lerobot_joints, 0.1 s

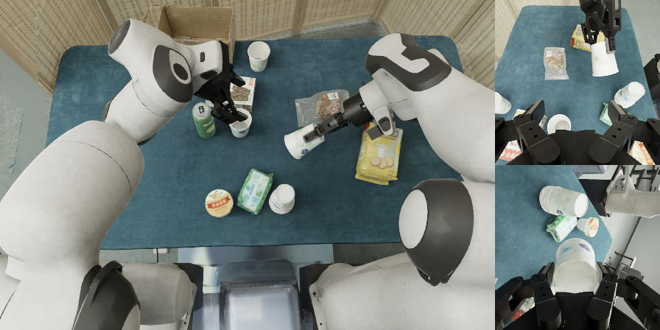R joints 21 -3 -31 -141 44 103 66, 377 -153 213, -26 75 -61, -45 47 76, 58. L joints -4 -17 -9 -142 -53 125 60, 433 29 299, 4 -64 -77, -100 -7 0, 85. Camera 17 15 1063, 31 0 -95, 0 -100 0
{"right_j1.pos": 20.7, "right_j2.pos": -2.6, "right_j3.pos": -30.8, "right_j4.pos": -141.0, "right_j5.pos": 44.0, "right_j6.pos": 102.6, "right_j7.pos": 66.0, "right_grip.pos": 68, "left_j1.pos": -3.6, "left_j2.pos": -16.9, "left_j3.pos": -9.4, "left_j4.pos": -142.5, "left_j5.pos": -52.7, "left_j6.pos": 125.3, "left_j7.pos": 60.5, "left_grip.pos": 100}

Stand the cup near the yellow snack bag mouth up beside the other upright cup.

{"right_j1.pos": 20.6, "right_j2.pos": 2.3, "right_j3.pos": -31.3, "right_j4.pos": -138.4, "right_j5.pos": 52.0, "right_j6.pos": 96.7, "right_j7.pos": 66.2, "right_grip.pos": 68, "left_j1.pos": -4.7, "left_j2.pos": -17.6, "left_j3.pos": -7.7, "left_j4.pos": -143.4, "left_j5.pos": -58.8, "left_j6.pos": 123.3, "left_j7.pos": 64.5, "left_grip.pos": 100}
